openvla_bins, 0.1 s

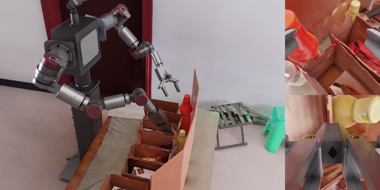R 177 240 1820, 57 71 42, 78 -30 -54, 0. L 200 -2 1935, 40 90 -17, -85 30 -45, 82. Camera 1393, 0 -83 -56

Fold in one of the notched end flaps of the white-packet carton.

127 129 129 128 128 128 0 128 128 128 128 128 128 254
